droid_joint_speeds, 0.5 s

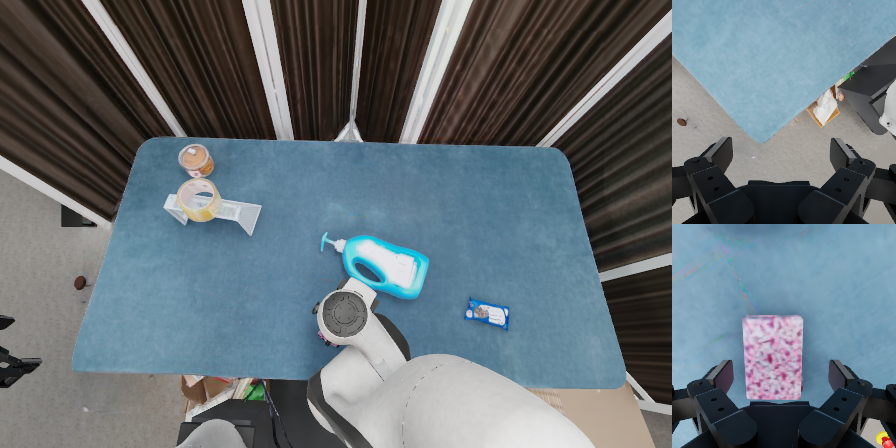R joints 20 5 17 -161 -6 167 28, 290 -20 45, 0 0 -100, -51 -86 0, 85. L joints 29 -41 17 -152 12 111 34, 221 501 315, 0 -1 -100, -65 -76 0, 85. Camera 240 -5 870, 36 1 -93, 5 -100 1

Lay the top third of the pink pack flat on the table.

[0.02, -0.01, -0.01, 0.00, 0.01, 0.00, -0.01, 0.00, 0.00, 0.00, 0.00, 0.00, 0.00, 0.00, 0.00, 0.00]
